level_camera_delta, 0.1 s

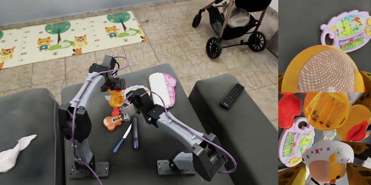R -32 732 431, -44 58 68, -49 -79 37, 48. L -129 750 511, 16 95 28, 98 -18 3, 83. Camera 935, 1 84 54, 100 -1 0

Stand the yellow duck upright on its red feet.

R500500500500500500496 L509474513515500496459
